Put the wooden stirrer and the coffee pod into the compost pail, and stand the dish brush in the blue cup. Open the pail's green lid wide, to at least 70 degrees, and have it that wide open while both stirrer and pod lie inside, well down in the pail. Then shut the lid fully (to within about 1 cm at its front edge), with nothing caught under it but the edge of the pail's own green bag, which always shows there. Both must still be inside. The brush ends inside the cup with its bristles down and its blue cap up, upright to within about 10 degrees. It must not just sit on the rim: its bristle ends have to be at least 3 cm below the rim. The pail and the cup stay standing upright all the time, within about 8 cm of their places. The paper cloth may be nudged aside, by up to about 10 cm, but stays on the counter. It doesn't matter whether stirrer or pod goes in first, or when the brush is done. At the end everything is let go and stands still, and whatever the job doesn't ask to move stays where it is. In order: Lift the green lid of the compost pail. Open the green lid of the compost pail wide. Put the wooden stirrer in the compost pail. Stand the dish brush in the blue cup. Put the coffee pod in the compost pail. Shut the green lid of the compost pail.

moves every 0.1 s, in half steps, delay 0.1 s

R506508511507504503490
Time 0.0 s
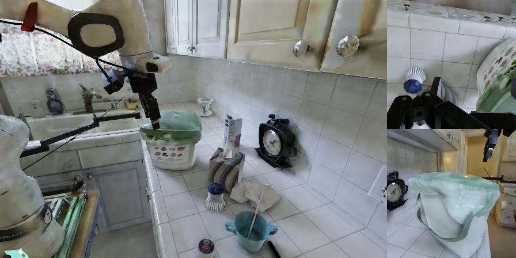C523 R469561392509599513457492590088e356480330

R512514520515508503490
R525528540528516508493
R534540554539522512500
R546552574553528519500
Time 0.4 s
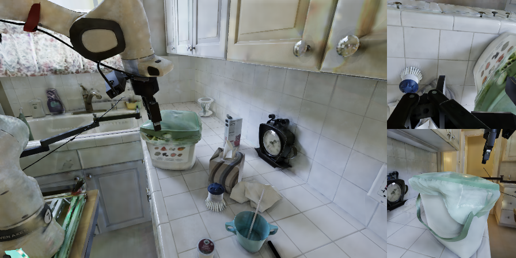C523 R471563395508598520461484591078e358479331

R555562586560530524500
R560566591563530527500
R564570591564528529500
R560562581555524527500
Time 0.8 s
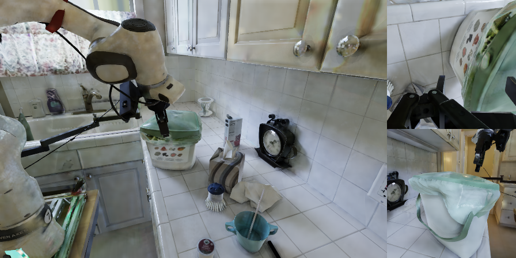C523 R477571407503587549479453586078e370476331

R558554571546520525500
R553536556534514517500
R547522547525510513500
R536510533516506507500
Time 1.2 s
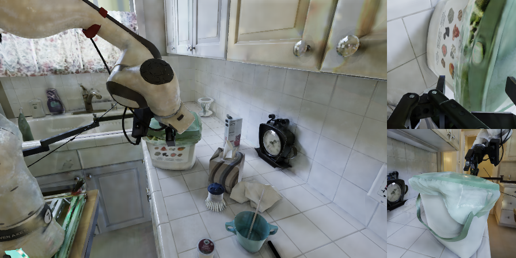C523 R482579416499574568496432574078e385474335

R523500524509502504500
R516492517506498501500
R511488514506498501500
R509488512506498501500
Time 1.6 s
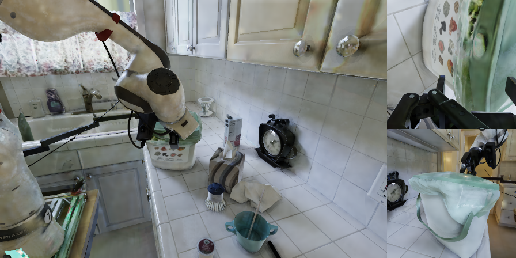C523 R485581418499572570500430572078e389474338

R507490513506498501500
R506494509
R506498507
R503500503
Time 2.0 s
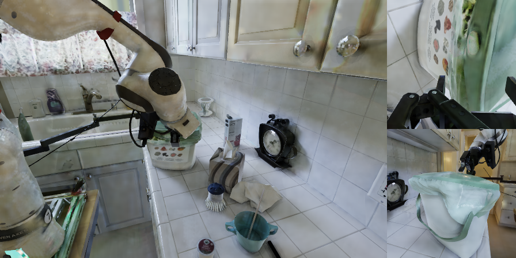C523 R486580419499570572499428570078e390474338

hold
hold
hold
hold
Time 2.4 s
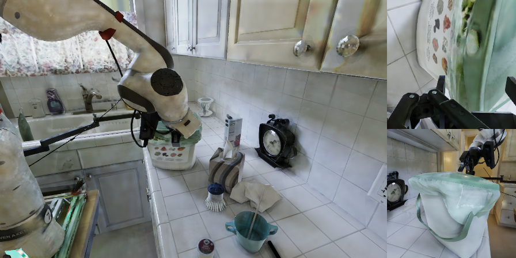C523 R486580420498570572499428570078e391474339

hold
R503502526506502499500
R509506551512504499500
R511510563512504499500
R515514562506504499500
R517514552
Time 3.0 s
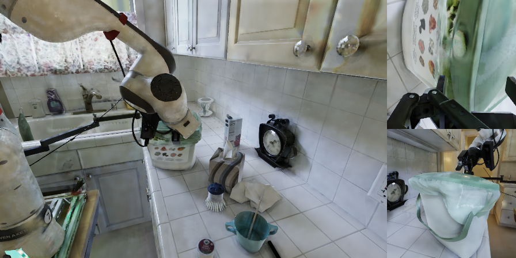C523 R486579426499564576500424564078e393474341

R517510543
R514492530
R512478516
R511450504500504502500
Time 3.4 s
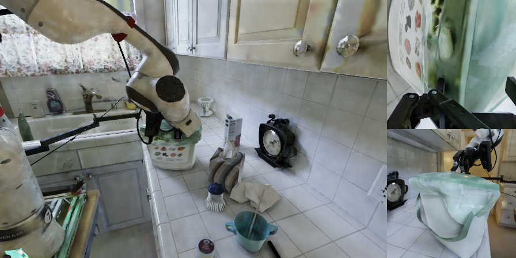C523 R487579433498563577500423563078e396474344

R507424496503506505500
R503398495508504509500
R499380494510504510500
R497370497511506512500
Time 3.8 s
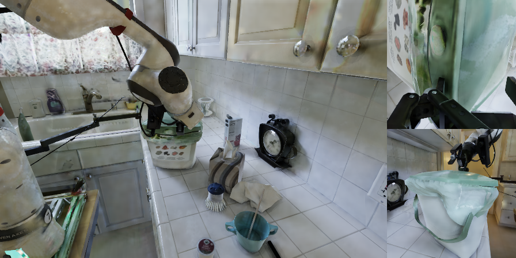C523 R489571434499561579501421561078e394474343

R496370501511506512500
R495382505511506512500
R494394509508506510500
R493430504504504509500
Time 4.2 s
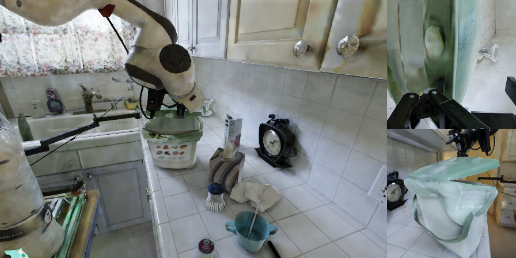C523 R491554436498555584505416555078e390474338

R491460498499502506500
R487506478503502505500
R485540458511502504500
R485552466513502503500
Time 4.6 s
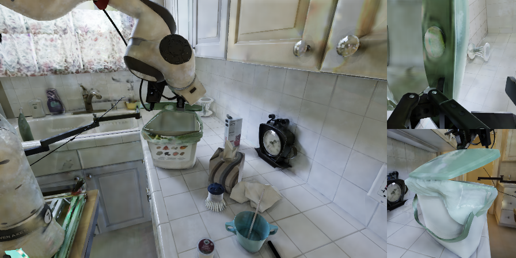C523 R491548437498552586507415552078e389474337

R488556480513502501500
R493548504
R496540521
R496528519
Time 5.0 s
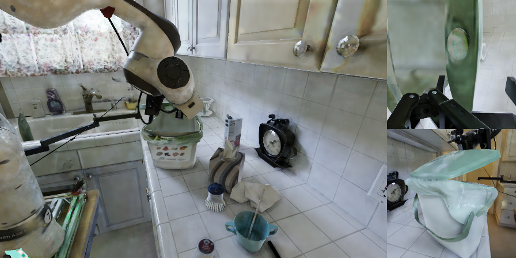C523 R490554434498546589508412546078e390474337

R495518513
R497510507496500501460
R498504502498500500460
R498502502498500500460
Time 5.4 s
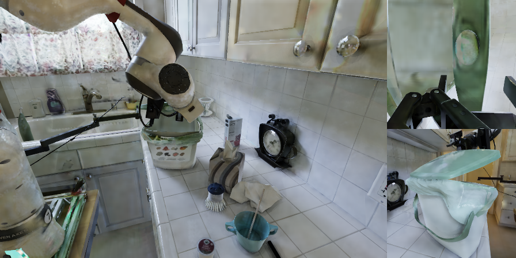C523 R490557436498546589508411546069e392474339

R498504502498500500460
R498504502498500500460
R500504500498502500460
R502504498498502500466
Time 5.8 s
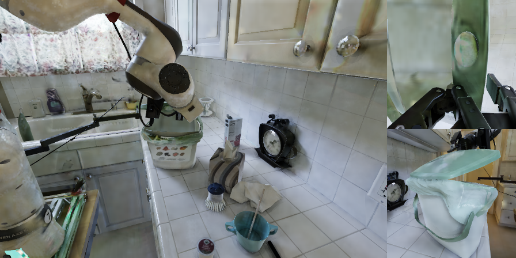C523 R489557437497546589508411546030e392474339

R503504497498502500475
R503504497498502500475
R503504497498502500475
R503504497
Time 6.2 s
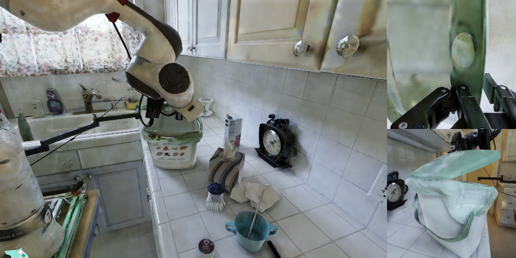C523 R489557437497546589508411546025e392474339

R503504497
R503504497
R503504495
R503504497
R503504497
R503504497
R503504497
R503504497
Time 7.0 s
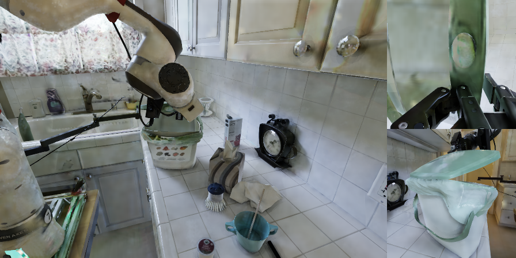C523 R490557437498546589508412546025e392474339

R502504498
hold
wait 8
R501490504490500502490
R500476510480500502490
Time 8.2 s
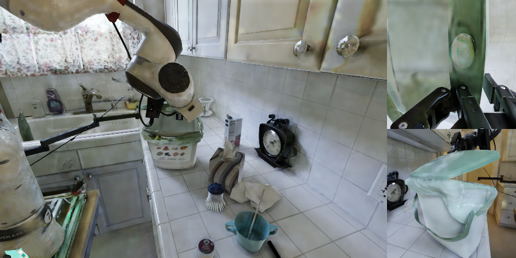C523 R490557437498546589509412546025e392474340

R503454524462500504490
R505432534452500506490
R508418545444500506490
R509416551442500508490
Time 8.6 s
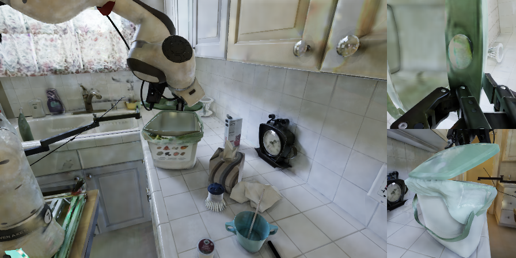C523 R490552441496562579512422562026e391474341

R511420561441500511490
R515426568441498513490
R517436578440496515490
R520442584440496517490
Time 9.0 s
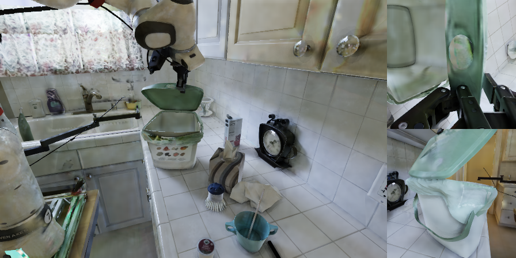C523 R491541449496582557514444582025e393474347

R520450586440498517490
R522456585440498517490
R519464572450498515490
R516470558458498513490
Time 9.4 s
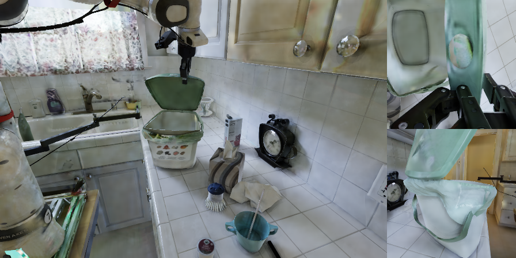C523 R493536461491594532517469594025e406478361

R511476532471498510490
R504480509481496508490
R497480495487496505527
R491480486489494504527
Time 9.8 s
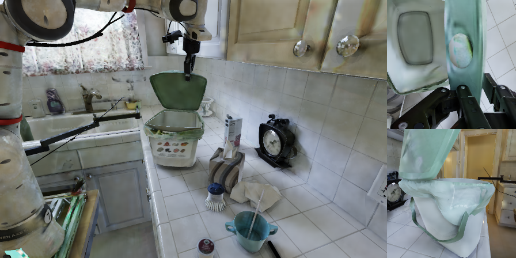C523 R496535469488597522520481596025e416485373

R488480482490494502526
R484478483493494504518
R481478488495494503508
R482484492497496503500
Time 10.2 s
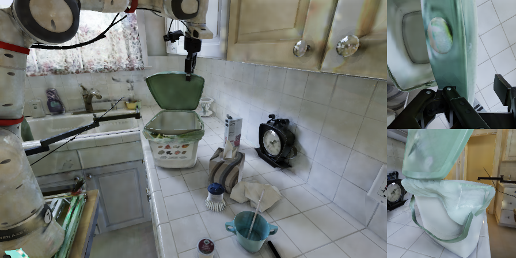C523 R497534468488597519519483597052e417486374

R487492495
R489500498
R494504499
R496506499
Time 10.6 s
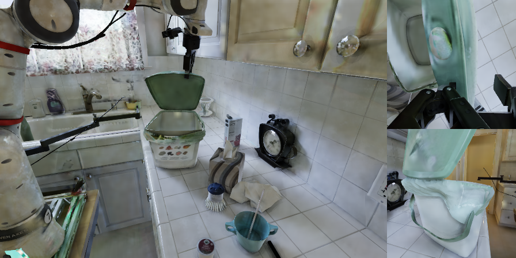C523 R495532467487598517518485597052e417486374

R498504498
R498504498
R500504498
R498504498
R500504498
R498504498
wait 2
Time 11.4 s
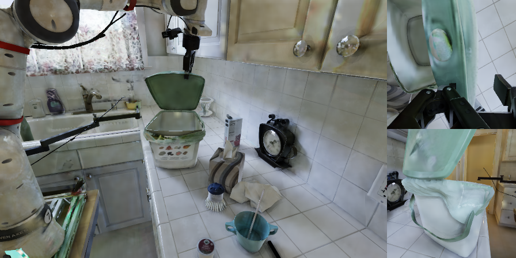C523 R495532467487598517518486597052e417486375

hold
hold
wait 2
R500474498512502499500
R499452494522504497500
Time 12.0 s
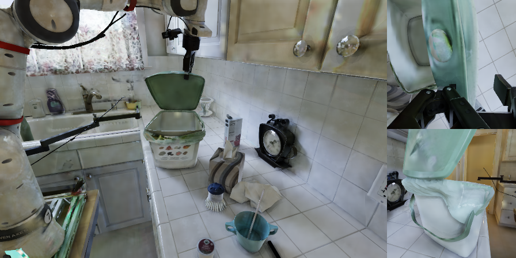C523 R495533467487598517518486597052e417486374

R507432466535498492500
R515420435543494489500
R530456389531480483500
R539498357518472480500
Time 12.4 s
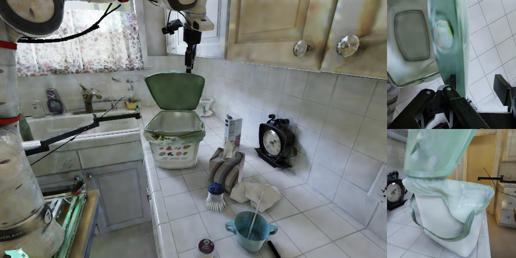C523 R498524463491595531514471595052e413482368

R541542346508464478482
R542568350503462477482
R541584354501460477486
R539588357499460476500
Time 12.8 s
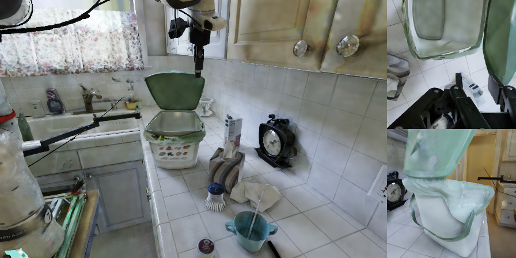C523 R506526443496594534497466594038e407478358

R537592359497460476500
R536592361497462476500
R538594363495462477500
R541596365495462475500
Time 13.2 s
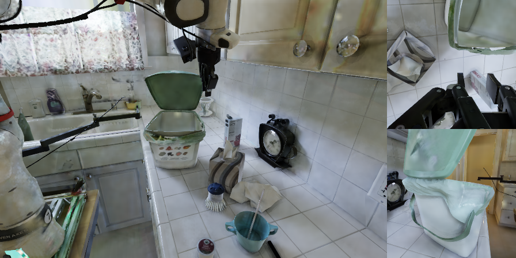C523 R514541422500594533475468591034e404476352

R543600366493462475500
R546600370493462475500
R551600373493462477500
R558600377493462477500
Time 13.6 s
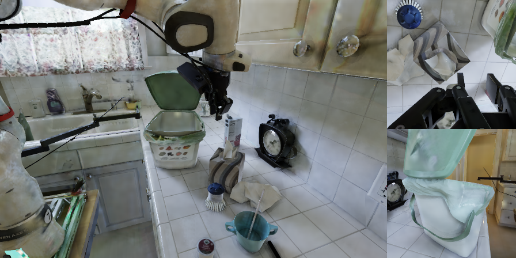C523 R522558399505595531453475585034e404476348

R567604381493464477500
R576606386493464479500
R585608390492464479500
R594606392492464479500
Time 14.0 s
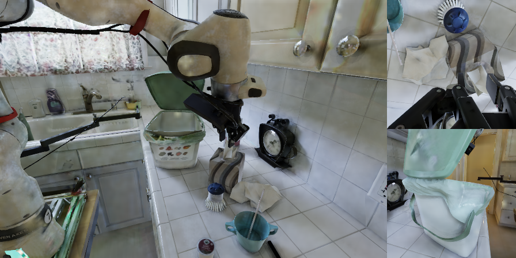C523 R529573380510595528436485575034e409477348

R603602396492464479500
R611596399492464479500
R607578416492470483500
R598564432493474485500
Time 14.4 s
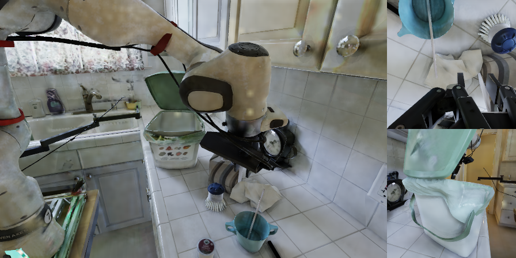C523 R540589363515595526422495563034e419481350

R574538462496484491500
R554518486499490494500
R539504502501494496500
R532496507
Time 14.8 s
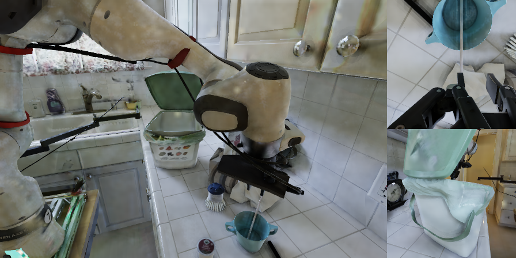C523 R547595355516596524417500556034e427486351

R526496509
R524498507
R522500506
R515502503
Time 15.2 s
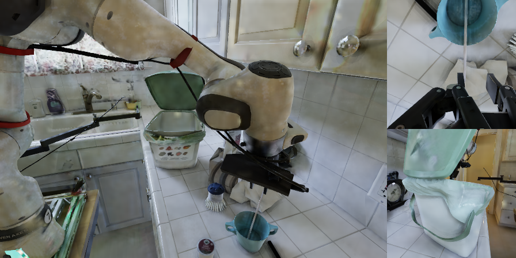C523 R549595356517595525417501555034e428486351

R508504500
hold
hold
R494496501
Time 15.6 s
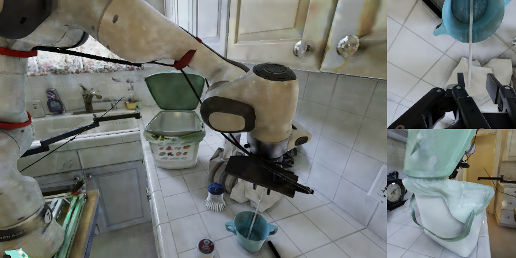C523 R551595356518595525417501555034e430488351

R494496501
R494496501
R494496501
R496496501
